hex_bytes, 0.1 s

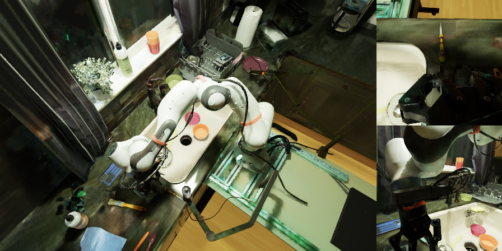R -164 1134 311, 48 85 -24, -53 6 -84, 46. Camera 1182, 0 85 52, 100 0 0

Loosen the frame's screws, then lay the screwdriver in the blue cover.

8367DA8448028A67EA7A5
